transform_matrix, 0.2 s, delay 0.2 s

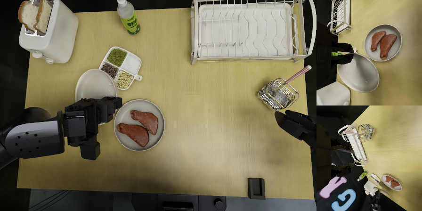R 348 -289 270, 62 44 -64, -10 86 49, 41. L 407 216 150, 38 -12 -92, 13 99 -7, 4. Camera 300 1 854, 12 9 -99, 1 -100 -9
right matrix: -0.775 -0.102 0.623 0.348 0.243 0.863 0.443 -0.289 -0.583 0.494 -0.645 0.270; gripper: 0.041
left matrix: -0.916 0.132 0.378 0.407 0.093 0.988 -0.119 0.216 -0.389 -0.074 -0.918 0.150; gripper: 0.004

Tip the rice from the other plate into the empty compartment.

right matrix: -0.775 -0.101 0.624 0.348 0.244 0.863 0.443 -0.289 -0.583 0.495 -0.644 0.270
left matrix: -0.884 0.229 0.408 0.477 0.125 0.956 -0.266 0.137 -0.451 -0.184 -0.873 0.181; gripper: 0.000
